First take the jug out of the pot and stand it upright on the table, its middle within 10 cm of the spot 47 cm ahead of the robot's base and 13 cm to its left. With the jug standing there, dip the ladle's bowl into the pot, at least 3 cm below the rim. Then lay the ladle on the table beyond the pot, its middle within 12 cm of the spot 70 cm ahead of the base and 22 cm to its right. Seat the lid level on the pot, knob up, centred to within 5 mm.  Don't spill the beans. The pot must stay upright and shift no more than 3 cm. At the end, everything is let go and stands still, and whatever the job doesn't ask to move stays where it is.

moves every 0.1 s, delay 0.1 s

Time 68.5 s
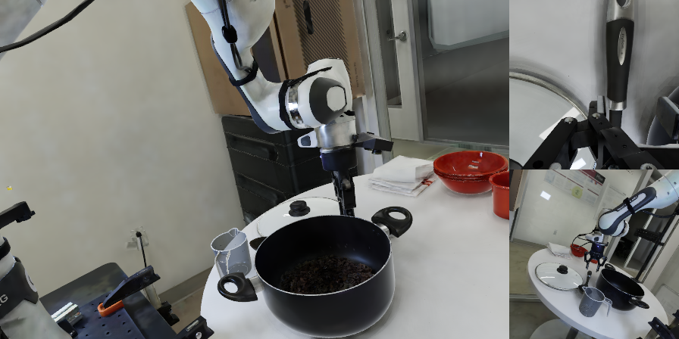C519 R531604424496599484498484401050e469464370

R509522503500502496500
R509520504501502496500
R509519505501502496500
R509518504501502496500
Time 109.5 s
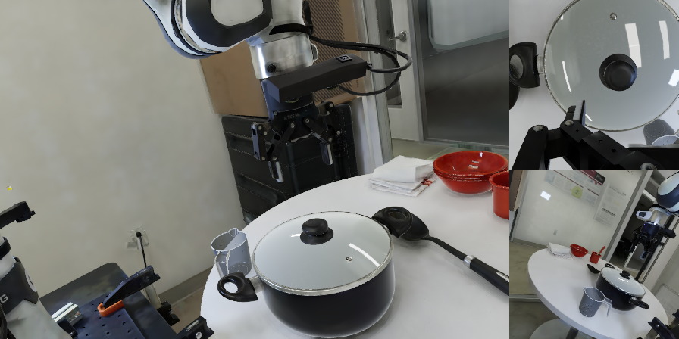C519 R510556385500600500406501466084e428418343

hold
hold
hold
hold
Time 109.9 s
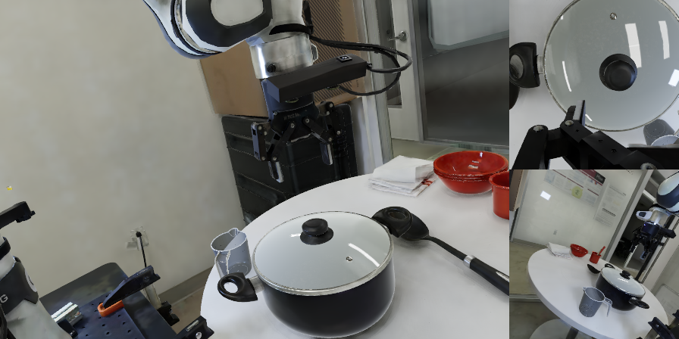C519 R510556385500600500406501466084e428418343

done
